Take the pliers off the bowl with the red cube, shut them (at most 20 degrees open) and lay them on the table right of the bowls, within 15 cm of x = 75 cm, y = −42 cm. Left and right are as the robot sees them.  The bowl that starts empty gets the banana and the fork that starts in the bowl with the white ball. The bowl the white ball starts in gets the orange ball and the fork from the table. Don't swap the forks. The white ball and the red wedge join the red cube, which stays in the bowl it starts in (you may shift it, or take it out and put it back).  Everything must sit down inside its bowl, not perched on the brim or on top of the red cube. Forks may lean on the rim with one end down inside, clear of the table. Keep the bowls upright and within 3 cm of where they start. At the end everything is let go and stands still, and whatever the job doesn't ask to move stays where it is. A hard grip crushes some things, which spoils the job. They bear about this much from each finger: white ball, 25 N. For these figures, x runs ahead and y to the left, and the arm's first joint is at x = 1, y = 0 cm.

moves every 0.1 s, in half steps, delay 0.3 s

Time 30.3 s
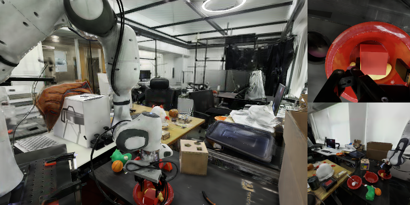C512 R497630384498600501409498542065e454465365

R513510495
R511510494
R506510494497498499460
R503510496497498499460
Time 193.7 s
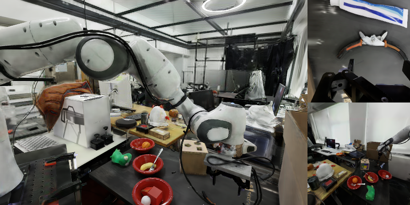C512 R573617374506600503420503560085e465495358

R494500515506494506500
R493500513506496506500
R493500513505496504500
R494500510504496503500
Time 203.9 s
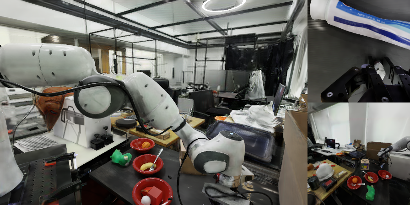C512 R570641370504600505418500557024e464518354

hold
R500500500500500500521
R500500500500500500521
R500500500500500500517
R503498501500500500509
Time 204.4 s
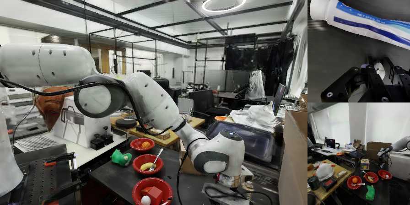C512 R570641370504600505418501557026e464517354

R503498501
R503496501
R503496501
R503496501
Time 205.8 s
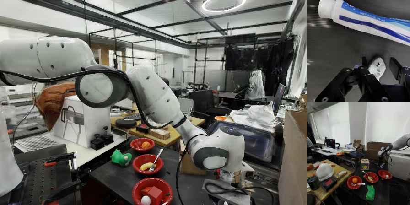C512 R571635370506600505419502558046e465509355

R504346537499500510500
R496394523499502510500
R489444508498502508500
R482486496497502506500
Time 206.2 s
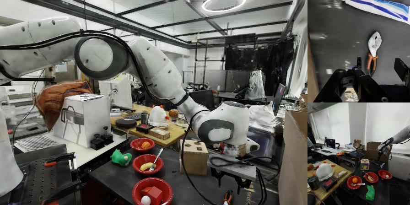C512 R576609376508599506418503557061e465493357

R479512491497500506500
R479516491497500506500
R485510492496500505500
R490504494
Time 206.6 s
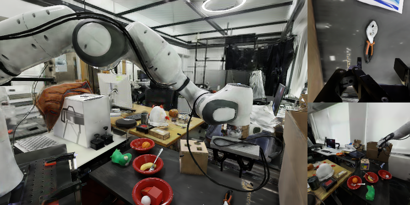C512 R576600378506600507418501557061e464487358

R494500497
R497496499
R498496501
R500496500
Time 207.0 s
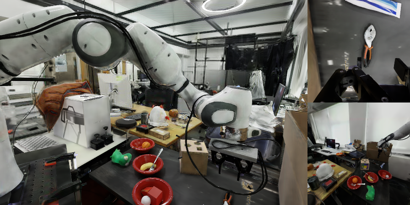C512 R575602377505600506418501557061e464487358

R500496500
R502496499
hold
hold
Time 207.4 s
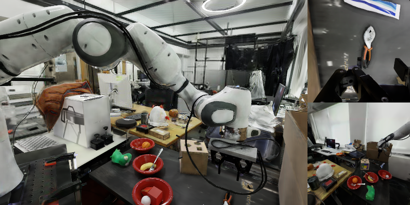C512 R574602377504600505418501557061e464487358

hold
hold
hold
hold
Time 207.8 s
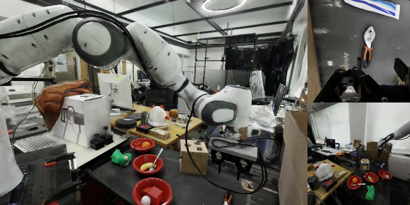C512 R575602377504600505418501557061e464486358

hold
hold
hold
hold
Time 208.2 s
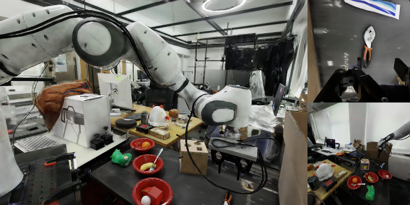C512 R575602377504600505418501557061e464486358

hold
hold
hold
hold
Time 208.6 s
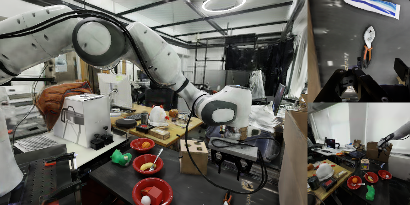C512 R575602377504600505418501557061e464486358

hold
hold
hold
hold
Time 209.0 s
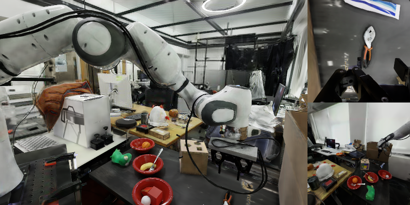C512 R575602377504600505418501557061e464486358

done
